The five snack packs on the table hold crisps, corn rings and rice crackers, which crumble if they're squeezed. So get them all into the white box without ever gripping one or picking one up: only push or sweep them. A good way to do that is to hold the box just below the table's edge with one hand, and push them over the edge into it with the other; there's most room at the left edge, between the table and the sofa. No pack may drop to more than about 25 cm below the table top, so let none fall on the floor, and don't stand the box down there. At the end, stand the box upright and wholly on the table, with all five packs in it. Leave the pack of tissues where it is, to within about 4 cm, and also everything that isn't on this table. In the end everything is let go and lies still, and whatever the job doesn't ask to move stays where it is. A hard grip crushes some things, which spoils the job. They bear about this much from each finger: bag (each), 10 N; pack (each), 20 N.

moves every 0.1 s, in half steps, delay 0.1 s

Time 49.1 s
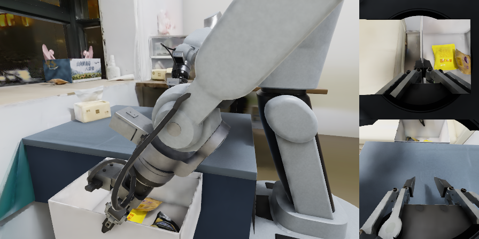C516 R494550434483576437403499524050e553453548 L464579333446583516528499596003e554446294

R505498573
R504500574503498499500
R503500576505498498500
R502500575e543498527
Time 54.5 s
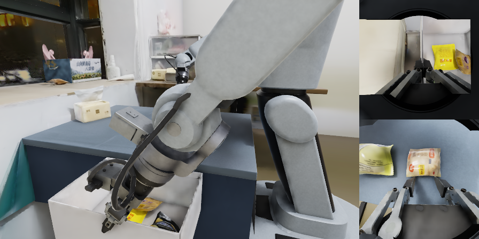C516 R502564508494583445401500510050e582453564 L464579333446583516528499596003e554446294

R491496421495500502500
R491496421
R495498423496498500500
R493494422496498500500
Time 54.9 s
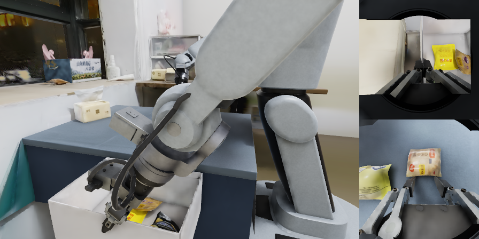C516 R501564493494582443401499510050e579456562 L464579333446583516528499596003e554446294

R492496424495500502500
R493498422e483526489
R496498421496498500500e481530488
R494494420493498501500
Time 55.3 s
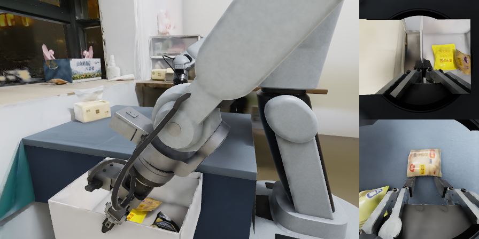C516 R499564479494580441401500510050e574459560 L464579333446583516528499596003e554446294

R492494424
R493496427496500500500
R493496422
R492498424495500502500
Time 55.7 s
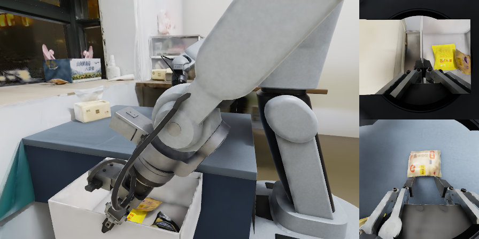C516 R498564464494579438400500510050e569463557 L464579333446583516528499596003e554446294

R493496422
R496498426
R494494425496500500500e477534475
R494494425493500501500e480538474
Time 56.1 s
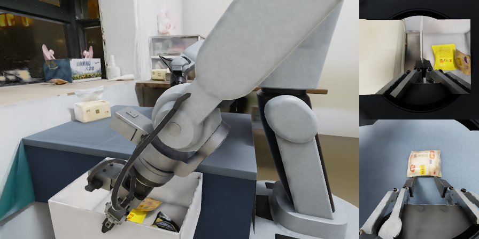C516 R496564450493577437401500510050e562467552 L464579333446583516528499596003e554446294

R491496426
R491498426497500501500
R491496426496500500500
R492498428496500500500
